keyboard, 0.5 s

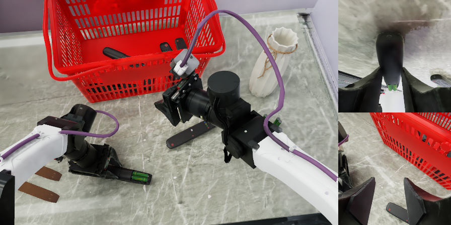R -14 644 360, -77 30 57, 61 6 79, 46. L -154 840 237, 25 97 -7, 24 1 97, 32. Camera 870, 0 90 44, 100 0 0

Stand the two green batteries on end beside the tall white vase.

R> a15 f76 s84 i2 q11 j3 L> x32
